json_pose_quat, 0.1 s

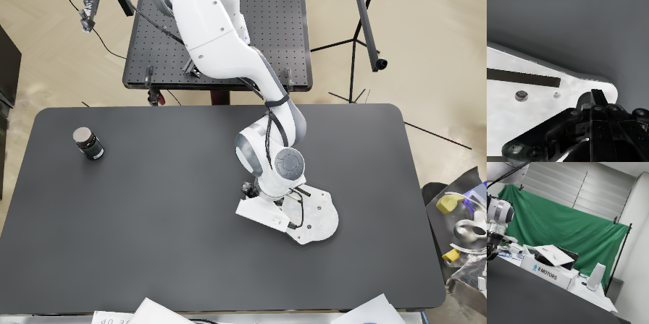R 609 110 53, -14 -17 -98, -31 -93 21, 0. Camera 1020 72 1102, -46 0 -89, 0 100 0
{"arm": {"position": [0.609, 0.110, 0.053], "rotation": [0.096, 0.980, -0.163, -0.054], "gripper": 0.000}}

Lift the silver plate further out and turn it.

{"arm": {"position": [0.608, 0.119, 0.058], "rotation": [0.098, 0.982, -0.156, -0.048], "gripper": 0.038}}
